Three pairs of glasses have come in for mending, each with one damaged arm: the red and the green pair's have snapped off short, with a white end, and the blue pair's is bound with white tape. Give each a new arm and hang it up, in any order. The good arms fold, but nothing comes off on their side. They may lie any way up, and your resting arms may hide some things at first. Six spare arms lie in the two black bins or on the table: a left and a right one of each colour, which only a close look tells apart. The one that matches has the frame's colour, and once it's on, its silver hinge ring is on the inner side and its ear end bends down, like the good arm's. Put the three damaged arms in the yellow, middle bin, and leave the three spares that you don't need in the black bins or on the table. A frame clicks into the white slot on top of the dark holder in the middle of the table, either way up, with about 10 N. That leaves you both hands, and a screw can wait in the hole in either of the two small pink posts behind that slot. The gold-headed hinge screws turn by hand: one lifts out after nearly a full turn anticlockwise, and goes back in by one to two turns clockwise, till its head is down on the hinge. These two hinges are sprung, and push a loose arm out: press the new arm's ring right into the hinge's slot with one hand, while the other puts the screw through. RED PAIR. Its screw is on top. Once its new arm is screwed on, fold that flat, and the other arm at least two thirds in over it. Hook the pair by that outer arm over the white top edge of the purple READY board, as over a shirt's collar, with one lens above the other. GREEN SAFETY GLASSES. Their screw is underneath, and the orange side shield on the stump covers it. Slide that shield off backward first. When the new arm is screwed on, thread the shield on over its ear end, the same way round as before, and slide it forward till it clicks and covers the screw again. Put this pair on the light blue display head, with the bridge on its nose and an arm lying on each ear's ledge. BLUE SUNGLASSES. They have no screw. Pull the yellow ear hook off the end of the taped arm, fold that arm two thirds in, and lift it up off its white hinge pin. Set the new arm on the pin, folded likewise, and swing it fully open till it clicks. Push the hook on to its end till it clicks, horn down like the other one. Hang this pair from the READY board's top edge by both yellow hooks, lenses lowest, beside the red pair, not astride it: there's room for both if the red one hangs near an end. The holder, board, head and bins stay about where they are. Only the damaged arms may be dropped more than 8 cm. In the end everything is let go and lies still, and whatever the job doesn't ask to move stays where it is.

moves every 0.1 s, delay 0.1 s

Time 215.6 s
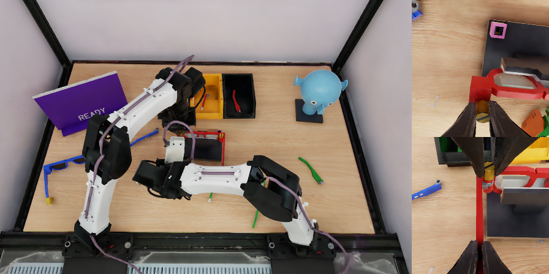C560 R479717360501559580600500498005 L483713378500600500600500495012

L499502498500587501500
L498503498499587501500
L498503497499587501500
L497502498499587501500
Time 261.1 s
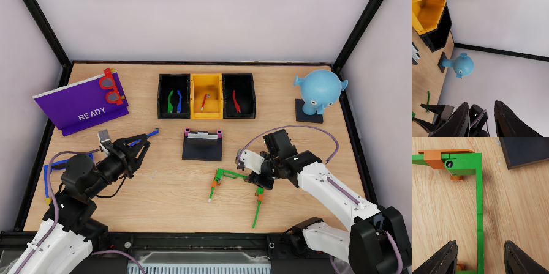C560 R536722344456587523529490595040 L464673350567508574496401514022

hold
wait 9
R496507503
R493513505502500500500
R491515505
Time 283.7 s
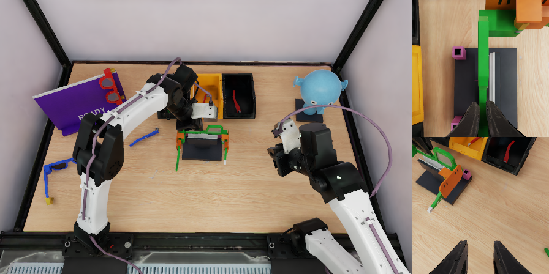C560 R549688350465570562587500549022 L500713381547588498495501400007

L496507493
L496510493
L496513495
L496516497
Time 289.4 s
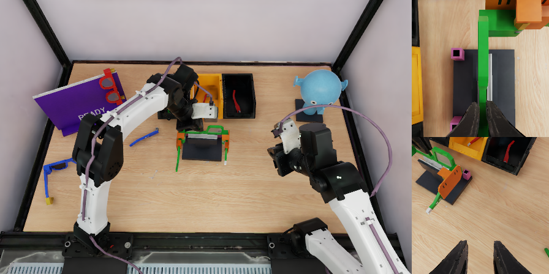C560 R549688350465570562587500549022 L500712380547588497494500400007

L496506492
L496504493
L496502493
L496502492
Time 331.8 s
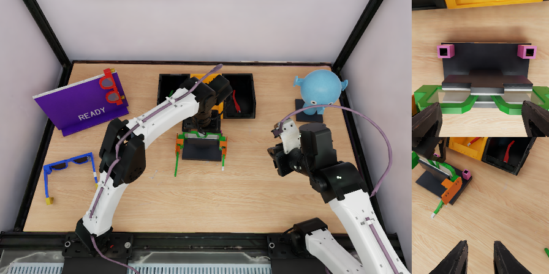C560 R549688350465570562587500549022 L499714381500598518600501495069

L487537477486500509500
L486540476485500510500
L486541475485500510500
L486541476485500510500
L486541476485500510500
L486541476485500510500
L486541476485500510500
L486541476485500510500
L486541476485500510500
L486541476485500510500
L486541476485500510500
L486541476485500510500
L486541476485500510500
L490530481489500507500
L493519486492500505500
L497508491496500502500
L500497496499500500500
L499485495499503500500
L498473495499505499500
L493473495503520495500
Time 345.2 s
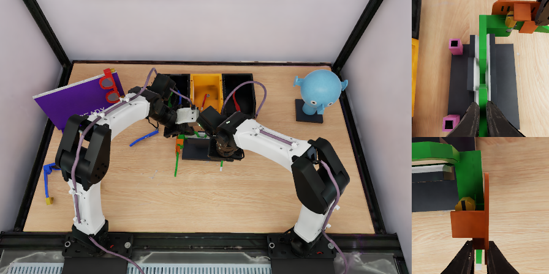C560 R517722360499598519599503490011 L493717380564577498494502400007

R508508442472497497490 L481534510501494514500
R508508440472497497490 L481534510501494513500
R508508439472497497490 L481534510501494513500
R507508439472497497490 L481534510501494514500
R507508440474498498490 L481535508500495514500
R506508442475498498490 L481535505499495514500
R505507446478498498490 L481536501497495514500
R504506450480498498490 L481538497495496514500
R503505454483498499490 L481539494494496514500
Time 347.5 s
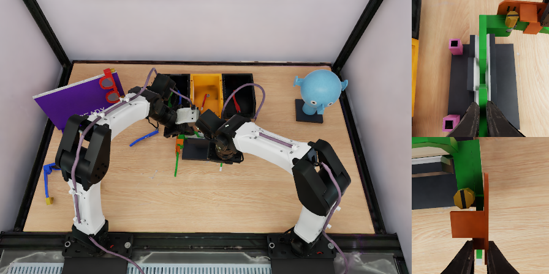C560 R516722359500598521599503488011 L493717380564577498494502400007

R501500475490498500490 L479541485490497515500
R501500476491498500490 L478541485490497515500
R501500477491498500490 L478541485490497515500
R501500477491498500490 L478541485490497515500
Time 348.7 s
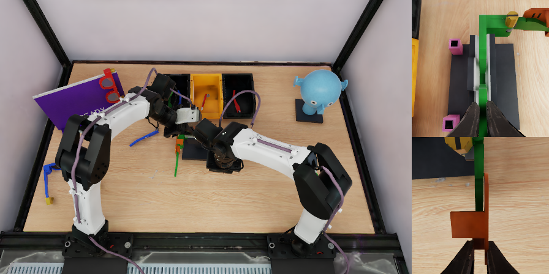C560 R516724348501599513600500491011 L493717380564577498494502400007

R503488479506505503490 L486526491494498509500
R519491497506505502490 L489520493495498507500
R531495511506504502490 L492515495496498505500
R532497519506503502490 L493513496497499505500
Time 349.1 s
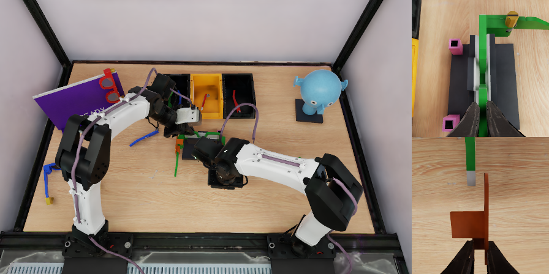C560 R518725337501599511600500493011 L493717380564577498494502400007

R534498527507501502490 L496508497498499503500
R531498532508498503490 L498504499499499501500
R534500535508496503490 L500499501500499500500
R528498532508496502490 L500498502
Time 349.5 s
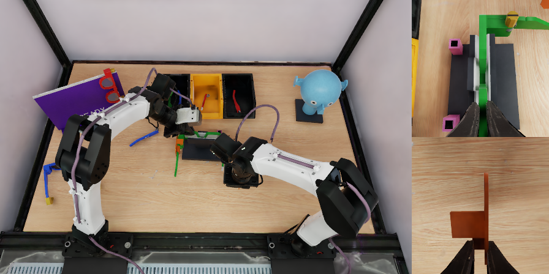C560 R530728339501600509600499490011 L493717380564577498494502400007

R523501531508495502490 L500499502500499500517
R520504529508495502490 L500499502501499500517
R514509526508496502490 L501498502501500499514
R509511523508498502490 L502496501
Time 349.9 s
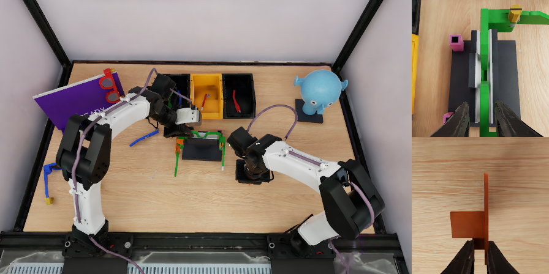C560 R539731343500600508600500493011 L492718380563578499495502400023

R501505521509498502490 L497488500
R498500520508500501490 L492483500
R498496519508501501490 L489479499
R499496518507501500490 L491478498
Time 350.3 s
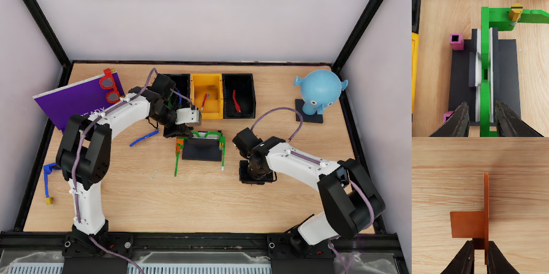C560 R540734344499600509600502496011 L492718380562578499495502400023

R500496518507502500490 L491475498501501497500
R501496517507502500490 L493474497502502497500
R501495515506501500490 L494472496502503496500
R502495512505501499490 L493470497503503496500
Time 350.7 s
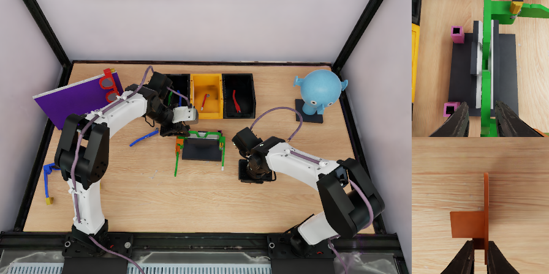C560 R539734346497599511600503496011 L489717380561579498497500400023

R503496509504501499490 L493470497503503496500
R501496506 L494470496503503496500
R500497504 L495471495503503495500
R499497503 L497474495503503495500
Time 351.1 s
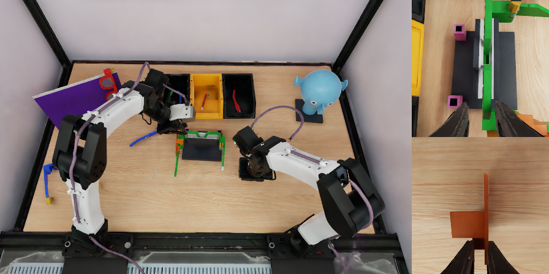C560 R540734348499599515600502495011 L487714381561579498497500400023

R499497502 L498476495503503495500
R498497502 L500478496503503495500
R498497502 L501478496503503495500
R498497501 L501478496503503495500
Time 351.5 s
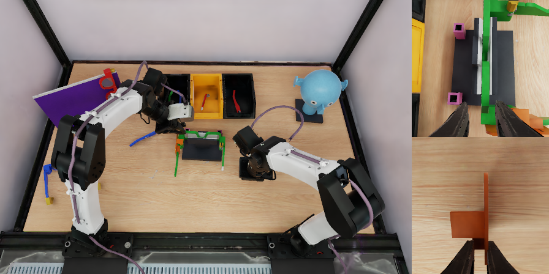C560 R540734348499599515600502495011 L486713381560580498496500400023

R499498500 L502478497503502495500
L502480497503502495500
L502486498502502496500
L501495498
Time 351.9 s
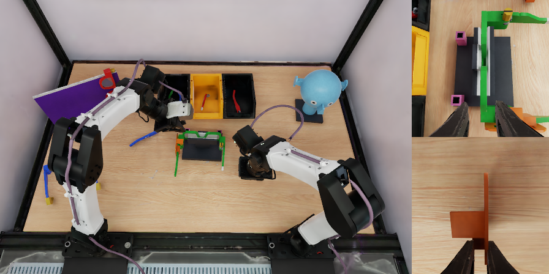C560 R540734349499599516600502495011 L486708380563577499495503400023

L500502499
L500505499
L500505500
L500505500
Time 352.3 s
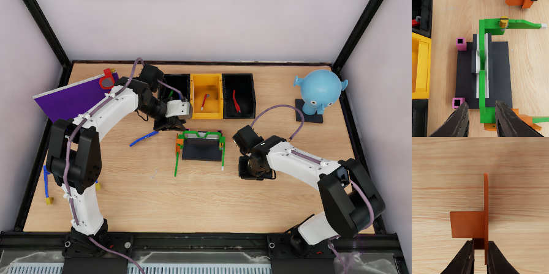C560 R540733349498599516600502495011 L486707380565576499494503400023

L500505501
L500505501
L500504500
L500504500
L500504500
L500504500
L500504500
L500503500
hold
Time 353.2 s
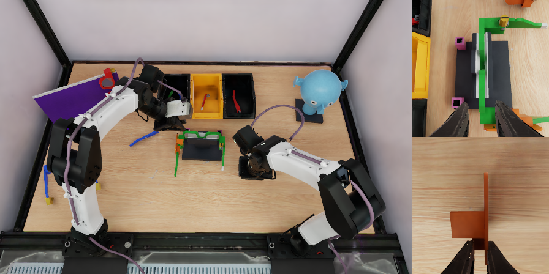C560 R540733349498599516600503495011 L486707380565576498494503400023

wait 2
R500503499
R499506499499500500490
R499509499
R499512499498500500490
R499512499
R500512498
R500510499
R500509499
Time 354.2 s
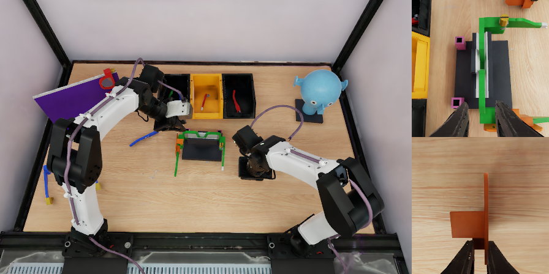C560 R540734349498599515600503495011 L486708380564576498494503400023

R501509498
R501509499
R501508498
R501507498
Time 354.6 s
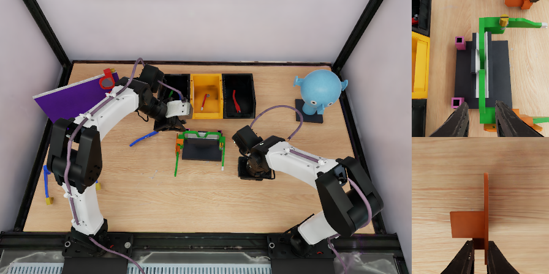C560 R539735349498599515600503495011 L486708380564576498494503400023

R501505498
R501504498
R502504498
R502504497
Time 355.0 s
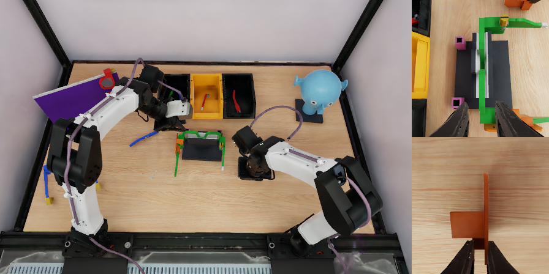C560 R539735349498599515600503495011 L486708380565576498494503400023

R502504497499500499514
R502504497
R502503497
R500500499499500499490
R499498500500500500504
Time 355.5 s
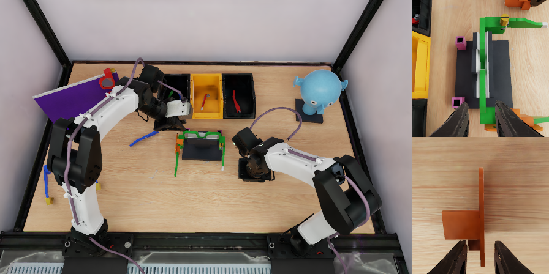C560 R540736348499599514600502495022 L486708380564576498494503400023

R499497501500500500506
R500497501500500500508
R500497501
R500483498 L499506477502485497513
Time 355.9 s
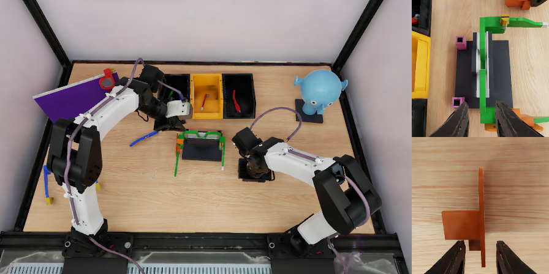C560 R540737348499599514600502495027 L486708380564577498494503400023

R500470496 L498511455504470494513
R494459501500508501500 L503511441507456491508
R489453507500516502500 L520490453516448486500
R478458517497533503500 L533493461513442483500
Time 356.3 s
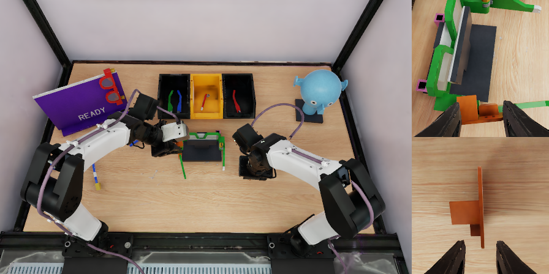C560 R539730349499599514600503492027 L484716362562577515518504402036

R471466522493548503500 L537497476514435481500
R465475527490559503500 L540495490514429479500
R464478527488565503500 L540491497516425477500
R464476526488568503500 L545489506518422476500
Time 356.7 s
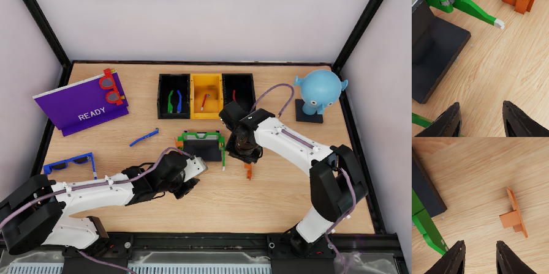C560 R528719360499599513588507454027 L497722342553572545557510418036

R465474524488570504500 L552489509519421476500
R475486514489558502500 L548482521520434477500
R485500503490545501500 L531483529518447480500
R497507491491528498500 L505485527515464487500
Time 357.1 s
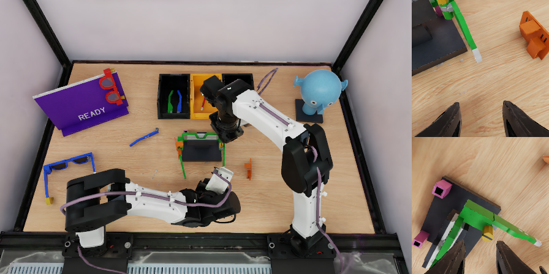C560 R516713373497600507547508412027 L516727341525561575592507463036

R500505489493516498500 L488486521511478493500
R499499492496508499500 L487483514509487497500
R498496494498504500500 L493483511508492498500
R498496495 L495483509507494499500
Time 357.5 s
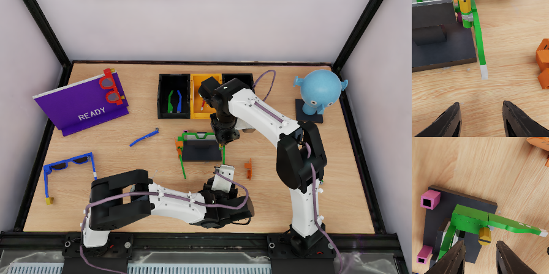C560 R516715372499600502530502405027 L516727344513556582599502483036

R498497496 L497484509507495499500
R499497496 L499485508506496499500
R499498497 L500488506504497499500
R500500498 L500492503
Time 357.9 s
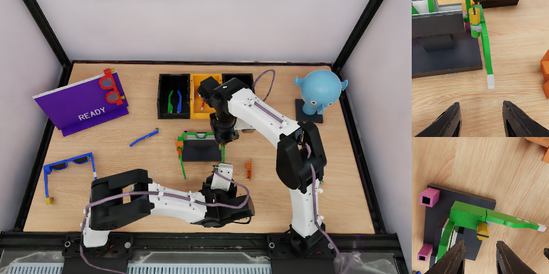C560 R516714371499600501529501404027 L515724346510552585599502487036

L500496501
hold
hold
hold
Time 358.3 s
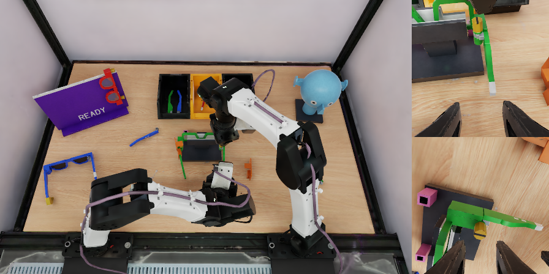C560 R516714370500600501529501404027 L515723347509550586599503488036

hold
R500504501499499500500 L505501505500498498500
R499507501498498500500 L508503509500496498500
R499508501497498500500 L509505511500495498500
R500509501 L506511511500495500500
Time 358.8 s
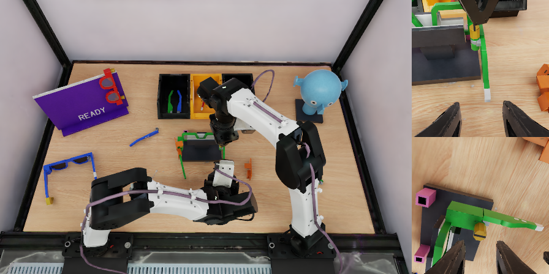C560 R515715370500600499529500404027 L517721348509550586600499490036

R500508501 L501516508500496502500
R501507501 L499516508500496503500
R501507501 L500513506500497502500
R501510501 L500512507
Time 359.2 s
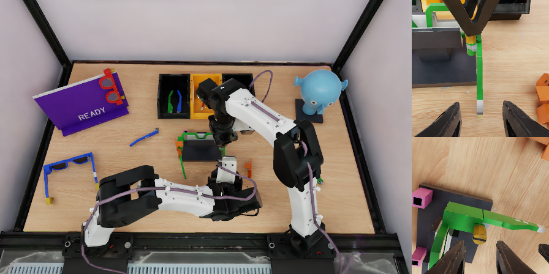C560 R515716370500600498529498404027 L518723351506549587600498494036

R502513501 L499512507
R502515501 L499513508
R502515500 L500513506
R502512500 L501512503
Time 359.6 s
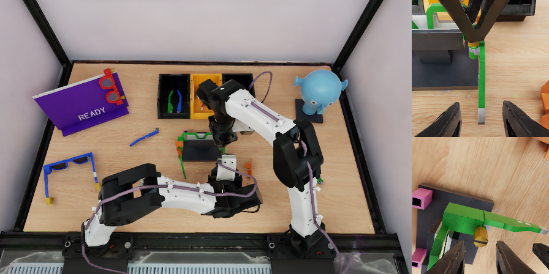C560 R515718370499600498529498404027 L518723354504549587600498497036

R502510500 L502510500
R503509500 L502510499500502503500
R503509499 L501510499500502503500
R503509499 L501510499500502503500
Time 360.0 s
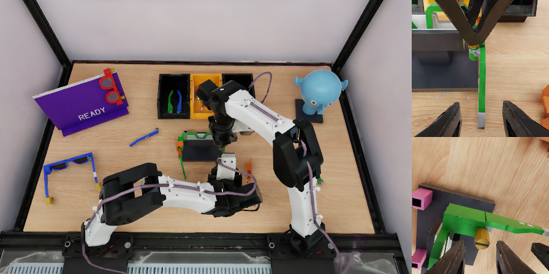C560 R515718370499600498529499404027 L518724354504549587600497497036

R503507500 L500507499
R501503501 L499504499
R500501502 L498503499
L497503498
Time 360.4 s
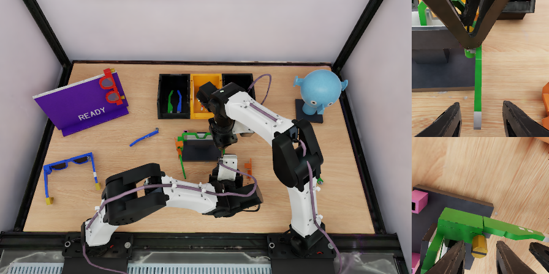C560 R515720370500600498531498405027 L519725355504549587600499496036

L497503498
L497503498
L497503499
L498502499
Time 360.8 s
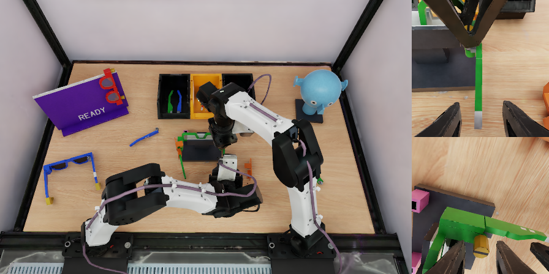C560 R515720370499600498531499405027 L519726354504549587600499496036

L498501500
hold
hold
R501500499500500500474 L500500499499500500464
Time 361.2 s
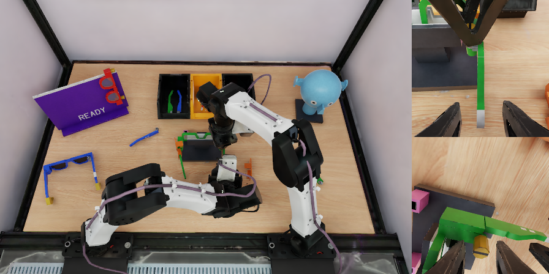C560 R515720370499600498531498405027 L518726354504549587600500496036

R501500499500500500474 L500500499499500500464
R501500500500500500486 L500500499499500500479
R500499499500500500490 L500500500499500499495
R500499499500478500490 L501499500499500499495
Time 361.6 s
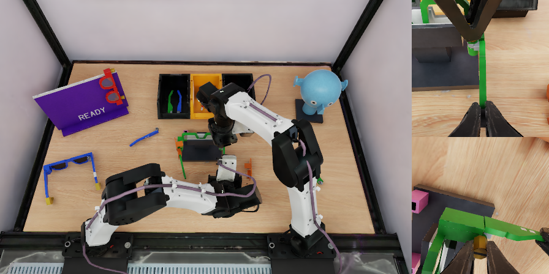C560 R515720370499600498531498405012 L518726354504549587600500496005

R500499499500455501490 L501500500500500499495
R501499500500436501490
R501499500500426501490
R500499500501420501490
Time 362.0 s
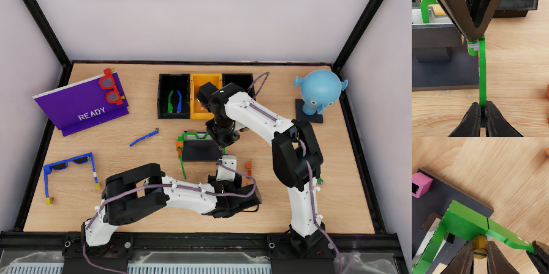C560 R515720370499600498563499422012 L518726354503549587600500496005

R499499500501418502490
R499498500501416502490
R499498500501416502490
R499498500501415502490
